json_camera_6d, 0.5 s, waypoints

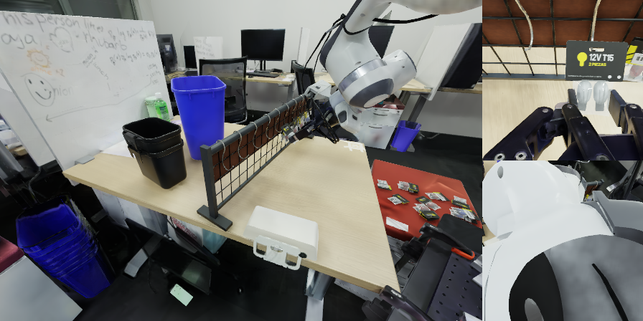R 191 -83 687, -55 41 73, 58 -45 68, 37. Camera 460, -1 -84 -54
{"arm": {"position": [0.191, -0.083, 0.687], "rotation": [-0.607, -0.795, -0.009, 0.576, -0.447, 0.685], "gripper": 0.037}}

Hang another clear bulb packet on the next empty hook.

{"arm": {"position": [0.180, -0.070, 0.706], "rotation": [-0.542, -0.835, -0.093, 0.575, -0.449, 0.684], "gripper": 0.026}}
